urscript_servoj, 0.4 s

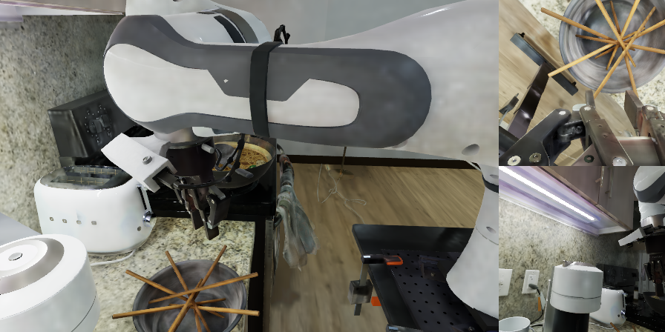R joints 78 76 -97 -110 67 87 100, 556 69 189, -9 -6 -99, 71 -71 -2, 36. Camera 462 489 491, 4 -91 -41, -100 -5 0
servoj([1.3584, 1.3189, -1.6868, -1.9189, 1.1700, 1.5108, 1.7505])
rq_move(152)

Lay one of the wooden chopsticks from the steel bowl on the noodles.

servoj([1.4167, 1.3934, -1.6241, -2.1421, 1.2884, 1.5958, 1.9288])
rq_move(129)
